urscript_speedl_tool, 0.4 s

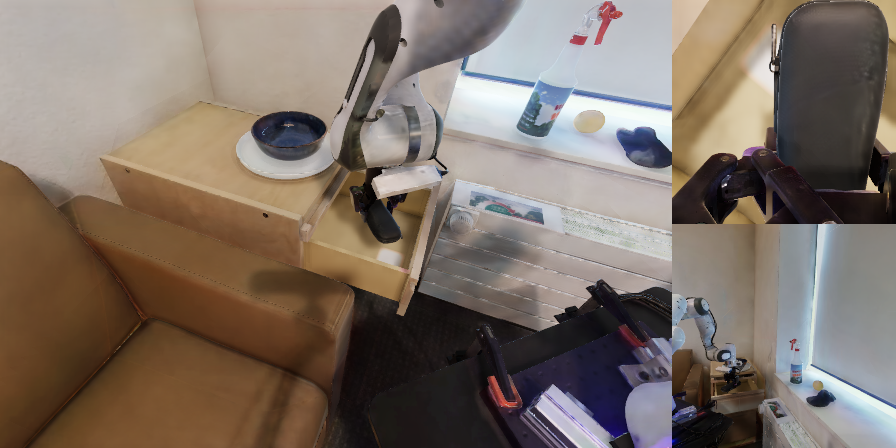R 129 532 585, 3 100 1, -95 3 -30, 58. Camera 470, 4 70 72, 100 -6 0

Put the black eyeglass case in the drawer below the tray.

speedl(in_tool([0.000, 0.001, 0.115, -0.01, 0.00, 0.01]), a=5)
rq_move(200)
